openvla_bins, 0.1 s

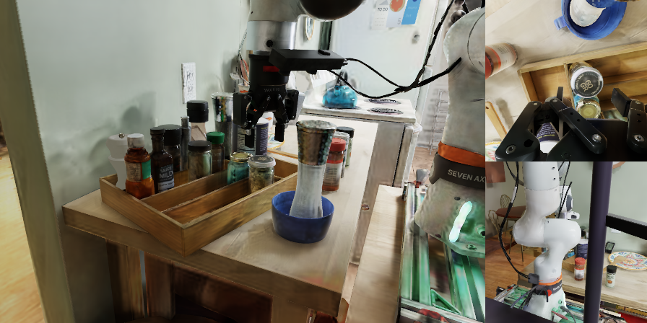R 44 -39 623, -3 94 35, -81 18 -56, 72. Camera 301, 3 -94 -34

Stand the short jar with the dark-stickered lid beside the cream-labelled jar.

128 128 128 128 128 128 208
